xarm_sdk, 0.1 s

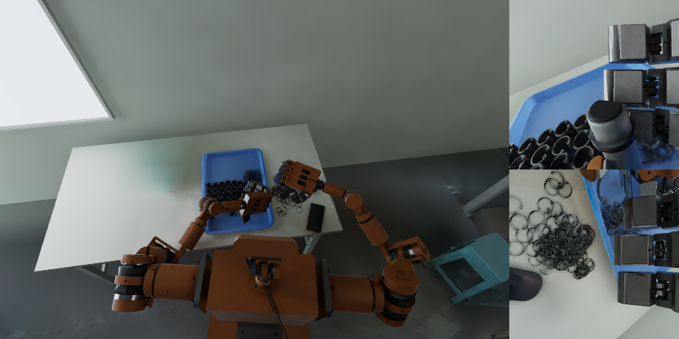R 511 -119 236, 13 -9 -99, -95 -30 -10, 34, tips -132 -54 130, -138 -98 127, -109 -120 126, -87 -145 113. L 542 113 97, 65 71 -28, 76 -62 19, 17, tips -136 64 124, -126 98 122, -88 110 116, -65 133 105. Camera -166 12 1399, 56 4 -83, 6 -100 0
right.set_servo_cartesian([510.6, -118.6, 235.6, -174.4, -7.4, -73.1])
right.set_gripper_position(252)
right.move_thumb(-132.3, -54.4, 130.2)
right.move_index(-138.3, -98.1, 127.3)
right.move_middle(-108.8, -120.3, 126.1)
right.move_ring(-86.6, -145.4, 113.4)
left.set_servo_cartesian([541.9, 113.2, 97.3, 145.8, -70.1, 83.4])
left.set_gripper_position(120)
left.move_thumb(-136.2, 64.1, 123.9)
left.move_index(-125.8, 98.1, 122.2)
left.move_middle(-88.0, 109.6, 116.1)
left.move_ring(-64.6, 133.2, 104.7)

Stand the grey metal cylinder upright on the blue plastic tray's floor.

right.set_servo_cartesian([510.7, -118.6, 235.9, -174.4, -7.4, -73.1])
right.set_gripper_position(244)
right.move_thumb(-132.1, -54.4, 130.2)
right.move_index(-138.3, -98.1, 127.4)
right.move_middle(-109.0, -120.5, 126.2)
right.move_ring(-86.7, -145.5, 113.4)
left.set_servo_cartesian([541.5, 113.1, 95.5, 146.8, -69.9, 84.0])
left.set_gripper_position(113)
left.move_thumb(-135.9, 63.8, 124.4)
left.move_middle(-88.1, 109.8, 116.2)
left.move_ring(-64.7, 133.4, 104.7)
